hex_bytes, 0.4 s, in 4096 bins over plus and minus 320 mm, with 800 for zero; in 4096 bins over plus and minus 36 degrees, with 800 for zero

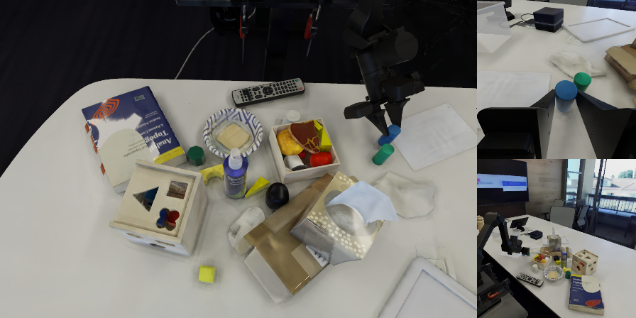R 369 623 396, 36 56 -75, -91 2 -42, 25. Camera 693, 0 89 45, 100 0 0

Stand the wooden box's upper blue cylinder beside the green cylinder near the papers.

7D4802817800800800FFF
